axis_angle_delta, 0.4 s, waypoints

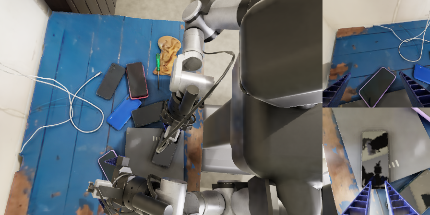R 222 38 82, 14 47 -87, 96 -28 0, 29. L 441 220 199, 81 -12 -58, -14 -99 0, 103. Camera 257 132 917, 1 -22 -97, -100 -8 1

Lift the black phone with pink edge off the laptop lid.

right position: -0.3 1.3 0.0; rotation: 0.52 0.10 -0.85 1.0; gripper: 2.9
